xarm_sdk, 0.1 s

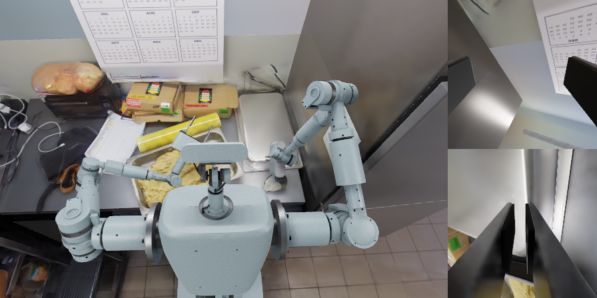R 463 -261 99, 51 11 -85, -86 3 -51, 9. L 590 69 235, 83 -47 30, 37 86 35, 88. Camera -198 -9 1271, 52 -2 -85, -2 -100 1
right.set_servo_cartesian([463.4, -261.0, 99.4, -149.0, 6.1, -88.1])
right.set_gripper_position(91)
left.set_servo_cartesian([589.9, 69.2, 234.8, 49.3, 62.6, 22.9])
left.set_gripper_position(847)

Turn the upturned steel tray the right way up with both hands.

right.set_servo_cartesian([448.5, -275.8, 77.4, -149.7, 1.6, -86.6])
right.set_gripper_position(89)
left.set_servo_cartesian([589.9, 69.2, 234.7, 49.4, 62.6, 22.9])
left.set_gripper_position(846)
